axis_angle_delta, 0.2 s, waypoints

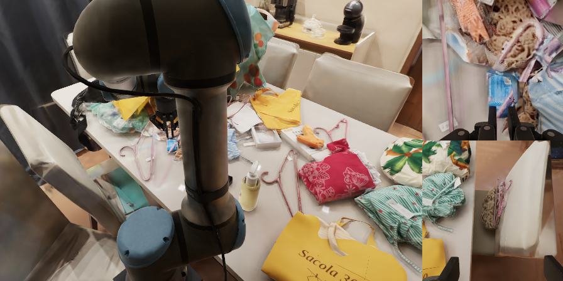R 369 -352 419, 47 2 -88, 1 -100 -2, 88. L 338 665 77, 0 0 -100, 79 -62 0, 15. Camera -119 -4 707, 55 54 -64, 70 -71 1

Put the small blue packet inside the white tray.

left position: 0.2 0.0 -1.5; rotation: -0.09 0.04 0.99 0.4
